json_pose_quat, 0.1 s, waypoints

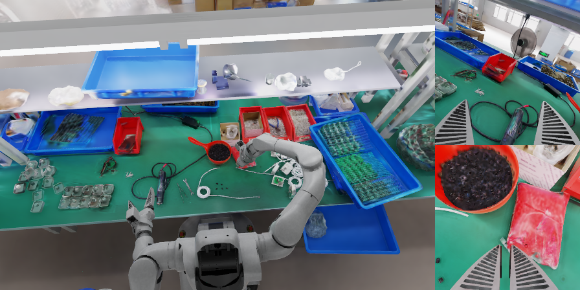R 567 -179 72, 26 14 -96, 48 -88 0, 14. L 346 362 231, 91 22 -36, 34 -89 30, 119. Camera -148 -3 1407, 54 -3 -84, -8 -100 -2
{"right": {"position": [0.567, -0.179, 0.072], "rotation": [0.035, -0.958, -0.247, -0.143], "gripper": 0.014}, "left": {"position": [0.346, 0.362, 0.231], "rotation": [0.026, 0.790, 0.231, 0.567], "gripper": 0.119}}

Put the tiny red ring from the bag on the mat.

{"right": {"position": [0.571, -0.189, 0.070], "rotation": [0.037, -0.957, -0.248, -0.147], "gripper": 0.015}, "left": {"rotation": [0.031, 0.791, 0.227, 0.568]}}
